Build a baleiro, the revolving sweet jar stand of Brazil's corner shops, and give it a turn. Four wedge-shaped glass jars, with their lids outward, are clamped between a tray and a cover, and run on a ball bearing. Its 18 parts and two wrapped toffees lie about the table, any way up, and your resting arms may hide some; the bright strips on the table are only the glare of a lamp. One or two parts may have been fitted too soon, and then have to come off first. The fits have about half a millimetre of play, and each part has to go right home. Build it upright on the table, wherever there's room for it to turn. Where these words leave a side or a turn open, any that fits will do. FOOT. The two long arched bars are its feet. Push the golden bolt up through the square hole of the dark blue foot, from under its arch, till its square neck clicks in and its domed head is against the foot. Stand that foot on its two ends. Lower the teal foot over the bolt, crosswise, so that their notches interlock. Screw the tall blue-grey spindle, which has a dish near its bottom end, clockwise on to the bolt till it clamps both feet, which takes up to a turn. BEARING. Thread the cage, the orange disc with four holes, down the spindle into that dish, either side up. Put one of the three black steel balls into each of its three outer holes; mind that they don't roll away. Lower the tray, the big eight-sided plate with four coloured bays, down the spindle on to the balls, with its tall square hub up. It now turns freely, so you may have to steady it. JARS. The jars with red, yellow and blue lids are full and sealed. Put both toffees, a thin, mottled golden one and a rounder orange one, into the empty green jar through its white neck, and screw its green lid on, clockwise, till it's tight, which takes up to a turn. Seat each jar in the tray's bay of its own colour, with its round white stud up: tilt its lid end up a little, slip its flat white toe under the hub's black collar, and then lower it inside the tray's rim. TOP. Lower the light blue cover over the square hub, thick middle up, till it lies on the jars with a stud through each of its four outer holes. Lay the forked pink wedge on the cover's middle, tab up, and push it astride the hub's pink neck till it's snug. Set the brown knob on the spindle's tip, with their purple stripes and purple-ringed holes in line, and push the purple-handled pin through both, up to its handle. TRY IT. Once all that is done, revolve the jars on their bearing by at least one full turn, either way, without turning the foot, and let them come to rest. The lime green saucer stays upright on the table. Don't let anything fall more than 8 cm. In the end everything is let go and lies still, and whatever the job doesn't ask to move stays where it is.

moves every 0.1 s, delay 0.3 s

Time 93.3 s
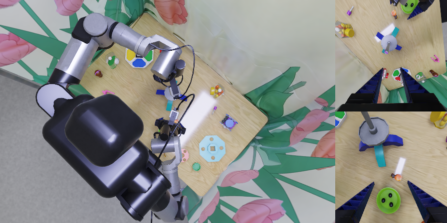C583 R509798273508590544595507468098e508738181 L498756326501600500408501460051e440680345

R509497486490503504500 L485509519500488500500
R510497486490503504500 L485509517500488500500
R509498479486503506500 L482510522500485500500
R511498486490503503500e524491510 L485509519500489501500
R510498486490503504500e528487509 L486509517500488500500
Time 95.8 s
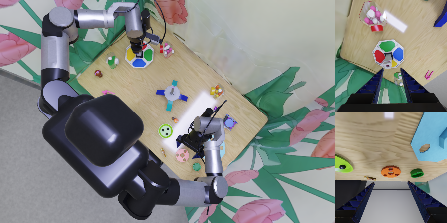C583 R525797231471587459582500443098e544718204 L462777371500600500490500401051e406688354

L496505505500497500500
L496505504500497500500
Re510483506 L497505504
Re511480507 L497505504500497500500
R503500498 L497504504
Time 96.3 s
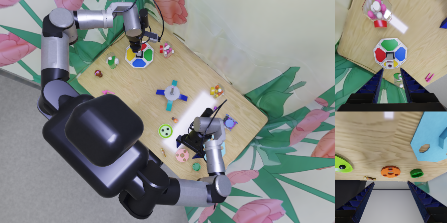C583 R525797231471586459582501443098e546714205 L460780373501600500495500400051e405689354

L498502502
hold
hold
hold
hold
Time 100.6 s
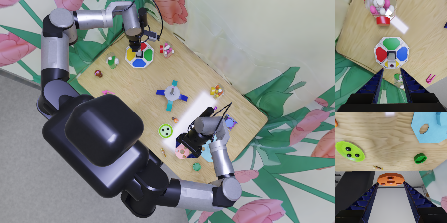C583 R519777235464586463572501431073e552700205 L459781375501600500497500400051e405690354

R498450528501511499490
R497451530501511499490
R497465533501512499490e503475515
R497478534501513500490e501479516
R498486527500512499490
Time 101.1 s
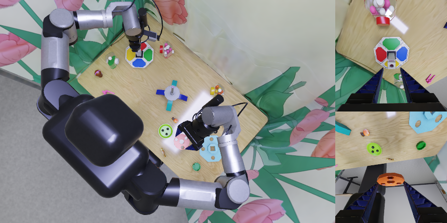C583 R517752249458586471557500418073e555688210 L459781375501600500497500400051e405690354

R496492530500513499490
R494497535500514500490
R496499529500512501490
R496499529500512500490e499494512
R495499534500514500490e498494514
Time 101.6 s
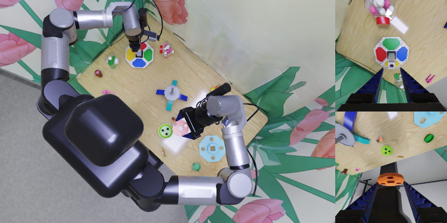C583 R514745266453586482536500407073e556682217 L459781375501600500497500400051e405690354

R496499528500512500490
R496500528500512500490
R495500533500514500490
R495500529500512500490
R496502528500512500490
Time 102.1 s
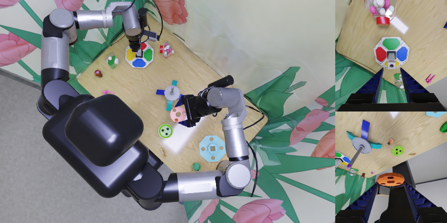C583 R512746280450586493514500401073e555682224 L459781375501600500497500400051e405690354

R495503533500514500490
R496502528500512500490
R496502528500511500490
R496503529500512500490
R496503526501511500490
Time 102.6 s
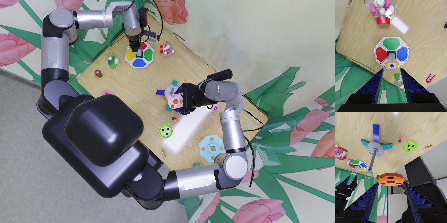C583 R509747296449586504491500400073e553683230 L459781375501600500497500400051e405690354

R499502516500507499490
R499504512500505500490
R498506513500505500490
R499507511500505500490
R499505509500504500490
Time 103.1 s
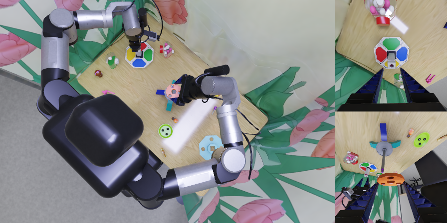C583 R507748307451586513475500403073e552685234 L459781375501600500497500400051e405690354

R500504507500503500490
R499503505500502500490
R500503505500503500490
R499503505
R499503505500502500490
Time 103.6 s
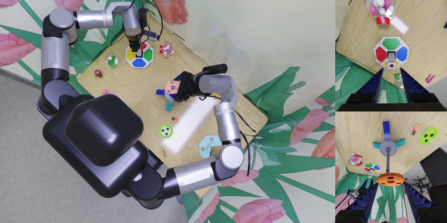C583 R507751311452586516470501405073e551686236 L459781375501600500497500400051e405690354

R500502505
R501501503
R500500501e499505500
Re500505499
hold
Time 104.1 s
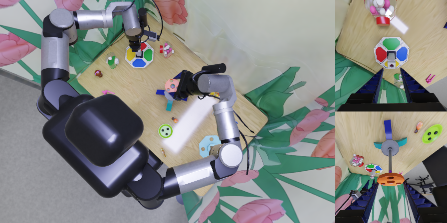C583 R506752313452586517467501406073e550687237 L459781375501600500497500400051e405690354

hold
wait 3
R501507499499501499490
R502514499
R501526498
R501533499
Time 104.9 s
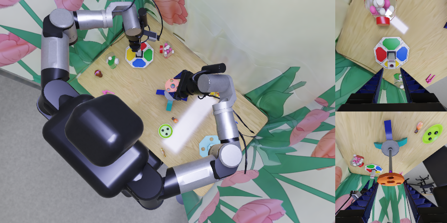C583 R507754313453586517466500406073e550689237 L459781375501600500497500400051e405690354

R501538499
R501538500
R501533499
R501528499
R502525500
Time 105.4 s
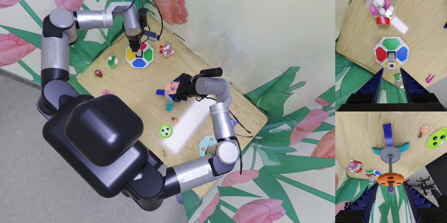C583 R506770313453587517466500406073e548696238 L459781375501600500497500400051e405690354

R502523499
R502519499
R501515499
R501511500
R501509500e496509500
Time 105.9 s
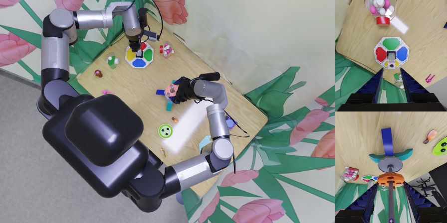C583 R507781313453587517466500406073e546702239 L459781375501600500497500400051e405690354

R501508500
R500507500
R501507500
R501507500
R501507500
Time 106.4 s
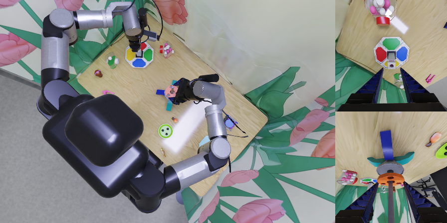C583 R506784313453587517466500406073e544705239 L459781375501600500497500400051e405690354

R501506500
R502504499
R502502499
R501501499
R501501500
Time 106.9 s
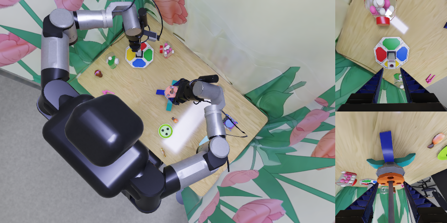C583 R506786313453586517466500406073e544706239 L459781375501600500497500400051e405690354

R501502500
R501501500
R501501500
R500500500
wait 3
R500500499
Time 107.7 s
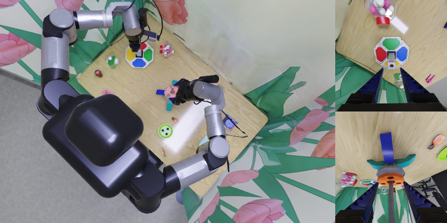C583 R507787313453587517466500406073e544706239 L459781375501600500497500400051e405690354

R500500499501500500490
R501503499
R501505500
R501504501
R500504500
R501506500
R501505500
R501503499
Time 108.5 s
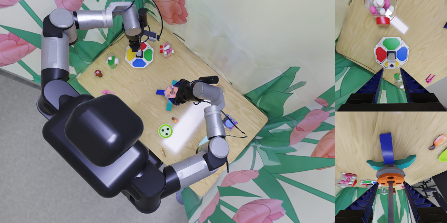C583 R507788313453586518466501406073e543707239 L459781375501600500497500400051e405690354

hold
hold
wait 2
R501500500500500500524
R501500500500500500524
R500500500500500500520
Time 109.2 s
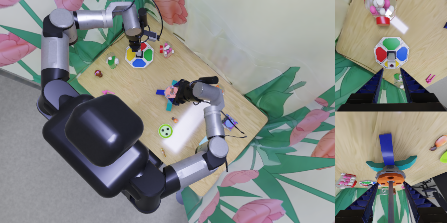C583 R507789313453586518466501406074e543707239 L459781375501600500497500400051e405690354

hold
hold
hold
hold
R509484497
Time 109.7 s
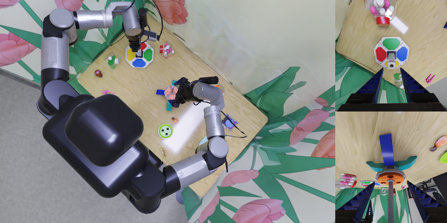C583 R507789313453586517466500406095e545706237 L459781375501600500497500400051e405690354

R518467493
R512473483501499498500
R498490472500498496500
R492499470499497496500
R490503470499497496500
R489507468499497496500
R487509465498497496500e504502476
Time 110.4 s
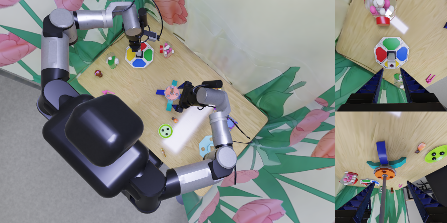C583 R511781303457589516467501405095e549701229 L459781375501600500497500400051e405690354

R491505478499498498500e502504485
R490503479499498498500
R491506473499498496500
R488509465499497496500
R491505478
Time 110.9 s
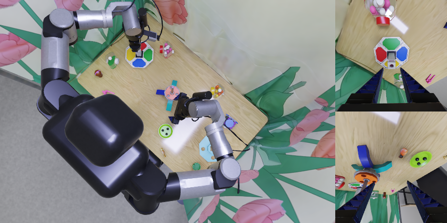C583 R507785287463592512471501404095e552700219 L459781375501600500497500400051e405690354

R491504478499498498500
R491506473499498496500
R488508468498498496500
R490505478
R492506484500498499500e498507490
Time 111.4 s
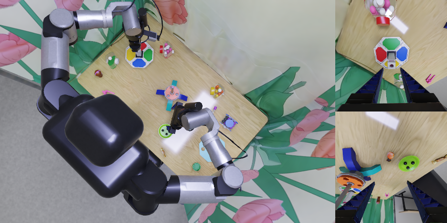C583 R503788275469595510474501404095e553699212 L459781375501600500497500400051e405690354

R494508487500499498500e497508492
R493507488
R494506490499499499500
R495505492
R495504494
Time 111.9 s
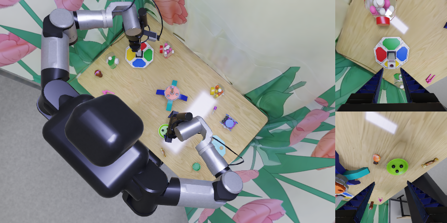C583 R500792266472596508475501403095e553700207 L459781375501600500497500400051e405690354

R496503495500499499500
R497503495
R496503495
R496503495
R497502497
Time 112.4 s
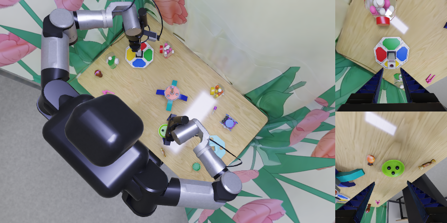C583 R499794263474596507477501403095e552701206 L459781375501600500497500400051e405690354

R499501499
hold
hold
hold
hold
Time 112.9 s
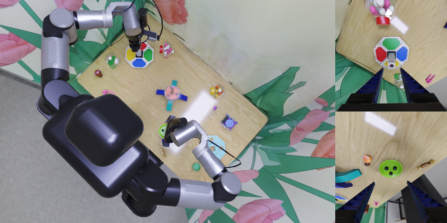C583 R498795261474596507477501403095e552703205 L459781375501600500497500400051e405690354

hold
R497509500500500500460
R495517500500500499460
R495516500499500500460
R496513500499500500477
R497512501500500500489
R496511500
R498507500
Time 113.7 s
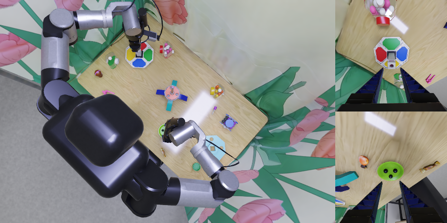C583 R496801262475597507477501403043e551706206 L459781375501600500497500400051e405690354

R498505500
R498506501
R498506501
R498506501
R498506501
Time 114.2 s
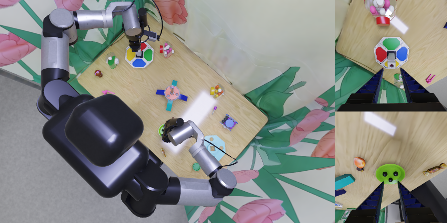C583 R495805262475597507477501403041e549708207 L459781375501600500497500400051e405690354

R498505500
R499502500
hold
hold
hold
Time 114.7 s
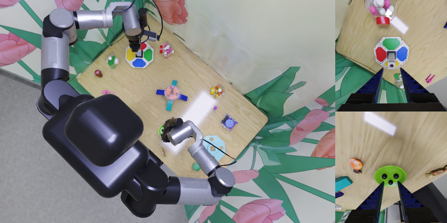C583 R495807262475597507477501403041e549710208 L459781375501600500497500400051e405690354

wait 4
R500500500500500500494
R500500500500500500494
R500500500500500500488
R500500500500500500488
R500500500500500500488
R500500500500500500488
R500500500500500500488
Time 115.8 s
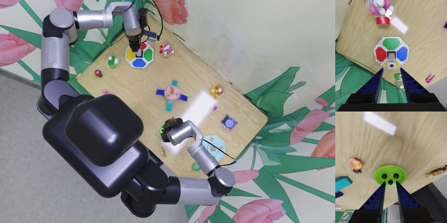C583 R494807262475596507477501403027e549710208 L459781375501600500497500400051e405690354

R500500500500500500490
R500500500500500500492
R500500500500500500492
R500500500500500500495
R500500500500500500495
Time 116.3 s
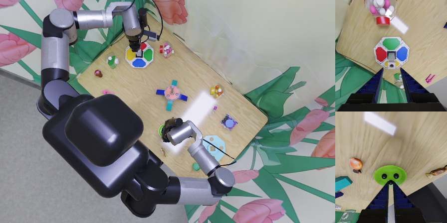C583 R494807262475596507477501403013e549710208 L459781375501600500497500400051e405690354

R500486501500500500504
R500471501
R503461508
R505458513
R510456524
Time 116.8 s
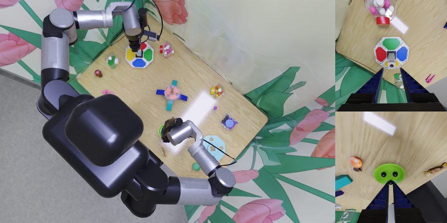C583 R494800262474596506477500403013e550706209 L459781375501600500497500400051e405690354

R512456530e505485515
R516460538e503490520
R516465541
R517478541
R516490538
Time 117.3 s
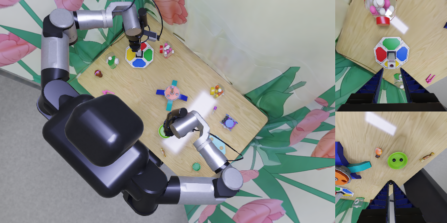C583 R499781273474596506477499403013e553699214 L459781375501600500497500400051e405690354

R515496534
R515498534
R514501534
R514503534
R515505534e488509526
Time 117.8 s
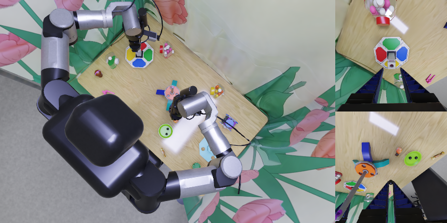C583 R506775291474596506478501403013e551698227 L459781375501600500497500400051e405690354

R514506533e486510525
R512506529
R509504520
R506509510
R502513504
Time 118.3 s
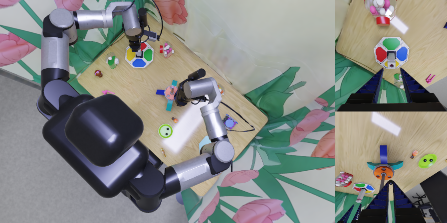C583 R512778308474596506478501403013e546701239 L459781375501600500497500400051e405690354

R501515501
R500513500
R500508500
R500506500
R501506500
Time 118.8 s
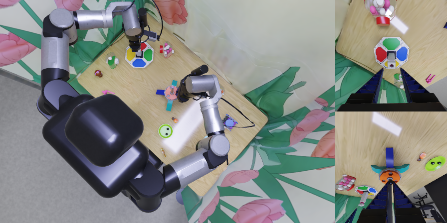C583 R514784311475596507477501403013e543703243 L459781375501600500497500400051e405690354

R500507499
R500507500
R500507500
R500506499
R500503499
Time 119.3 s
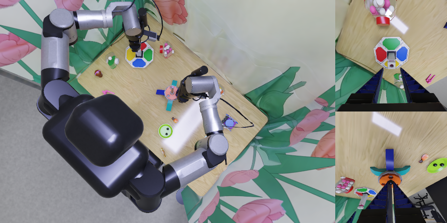C583 R514787311475596507477501403013e542705243 L459781375501600500497500400051e405690354

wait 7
R499499501
R497497502
R498497502
R499498500
hold
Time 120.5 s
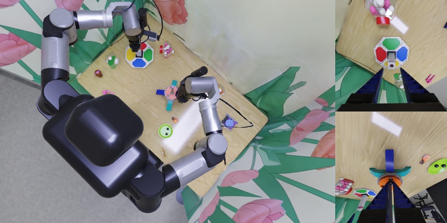C583 R514788311475596507477501403013e542706243 L459781375501600500497500400051e405690354

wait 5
R501501500
R503503500
R503503500
R501502500
hold
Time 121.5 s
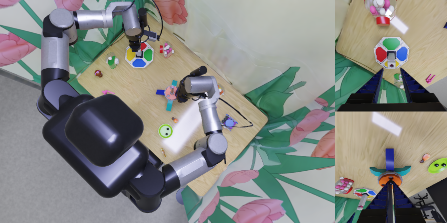C583 R514788311475597507477501403013e542705244 L459781375501600500497500400051e405690354

hold
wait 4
R500500500500500500516
R500500500500500500516
R500500500500500500511
hold
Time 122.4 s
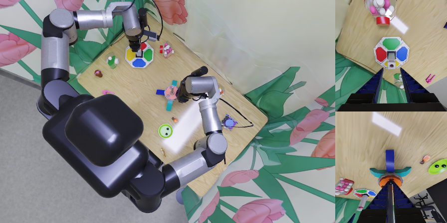C583 R514788311475597507477501403017e542706244 L459781375501600500497500400051e405690354

hold
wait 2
R504483499
R508466498
R506471486501495500500
R498487471501490500500
